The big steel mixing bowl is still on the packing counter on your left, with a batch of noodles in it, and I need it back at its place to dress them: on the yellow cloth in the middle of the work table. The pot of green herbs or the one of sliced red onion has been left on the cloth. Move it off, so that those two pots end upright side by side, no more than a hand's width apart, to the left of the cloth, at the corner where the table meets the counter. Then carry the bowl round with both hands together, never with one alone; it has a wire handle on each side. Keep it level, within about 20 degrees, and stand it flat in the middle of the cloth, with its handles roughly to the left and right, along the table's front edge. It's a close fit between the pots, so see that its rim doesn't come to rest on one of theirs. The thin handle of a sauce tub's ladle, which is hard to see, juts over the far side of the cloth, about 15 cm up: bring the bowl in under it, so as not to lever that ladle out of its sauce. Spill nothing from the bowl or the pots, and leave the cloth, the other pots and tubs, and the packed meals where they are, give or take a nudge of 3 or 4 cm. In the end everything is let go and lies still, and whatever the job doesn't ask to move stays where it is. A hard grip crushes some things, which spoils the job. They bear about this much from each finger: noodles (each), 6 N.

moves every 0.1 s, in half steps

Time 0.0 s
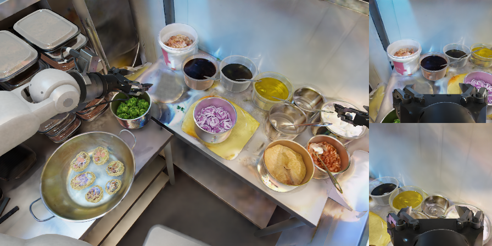C559 R625639350508555583599501490088e613583198 L466640378549558565579500439088e372581261

L516508496499500502500
L531518491499500504500
L550528484499502506493
L557534481498502509493e551446525
L563536479496502509491e560440529
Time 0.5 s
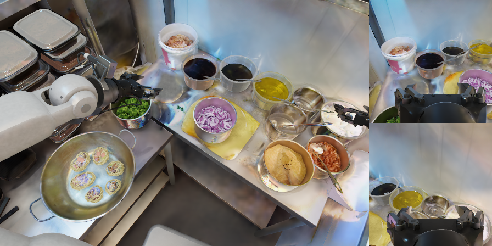C559 R625639350508555583599501490088e613583198 L475644376547560565580503440082e379575266

L559538480496502511494
L561540480496502509493
L561538480496502509495
L561536480498502509493
L561536480498502509495
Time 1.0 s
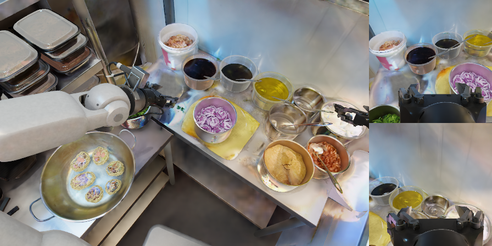C559 R625639350508555583599501490088e613583198 L490653372542565563579508440073e393565275

L563538477496502509493
L561536480496502509495
L561536482498502509492
L560534484498502509494
L561534482498502509493
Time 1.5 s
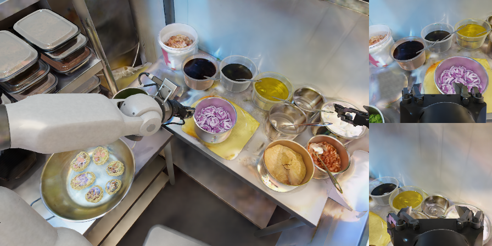C559 R625639350508555583599501490088e613583198 L504662367537570561578513439063e410560284

L560532484498502509495
L562534484498502509493
L560532486498500509495
L562532484498502509493e557514542
L562532484497502507495e550522546
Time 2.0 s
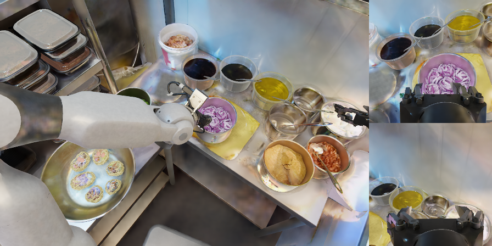C559 R625639350508555583599501490088e613583198 L518670364531574560577518438054e428560292

L563536481496502507493
L564534483497502507495
L562530486497500507493e552534546
L560532484498500509495e543544554
L561532482497502505493
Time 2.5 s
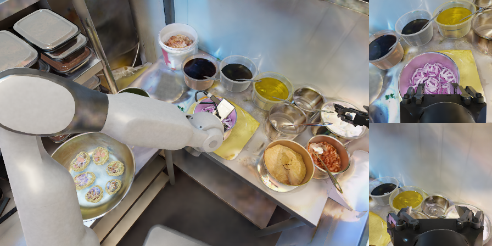C559 R625639350508555583599501490088e613583198 L533678360526577558575522437045e441566302

L554528484497502505495
L537520491e524536533
L531514493499500504495e507544539
L526516490497500503495
L527512492
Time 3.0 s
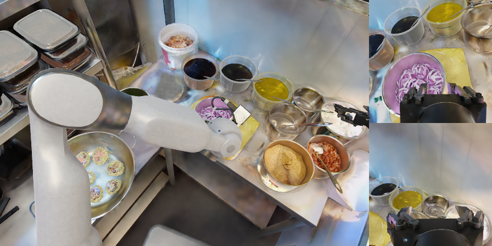C559 R625639350508555583599501490088e613583198 L541682357524579557574524437038e448574309

L519510496e502538528
L516508496499500502500e494546536
L515510494
L518506496
L516506496e500538525
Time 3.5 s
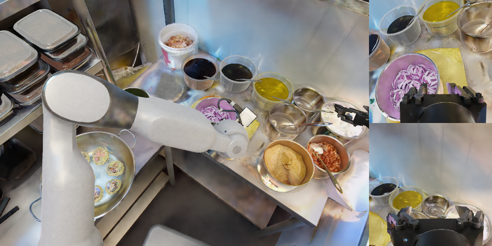C559 R625639350508555583599501490088e613583198 L544684356522579557573525437037e449580313

L514506497e495548530
L509508496
L504502499
hold
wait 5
L502514510
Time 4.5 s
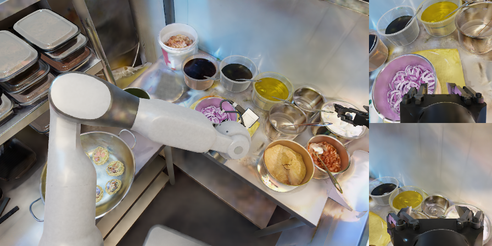C559 R625639350508555583599501490088e613583198 L546685356523579557573524436037e448586317

L506526519
L508542527
L508544527e508556527
L505536521e502556526
L507530513
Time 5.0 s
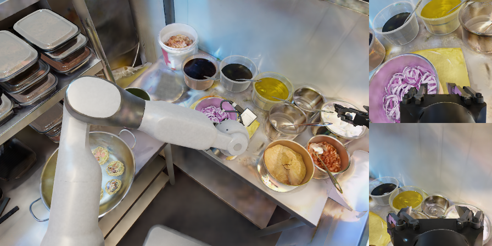C559 R625639350508555583599501490088e613583198 L548693362523579557573525437037e449595321

L507522513
L507520513499500502500
L504518509e505528511
L504514509e498530511
L503516505
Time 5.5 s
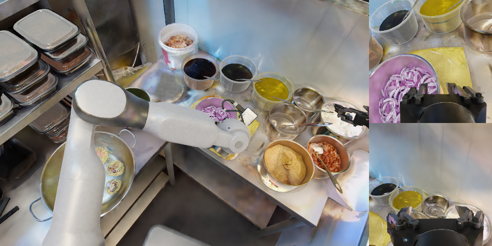C559 R625639350508555583599501490088e613583198 L549697365522580556573525436037e450600323

L504512507
L504512507
L503510505
L500508502500500500463
L500504498500500500463
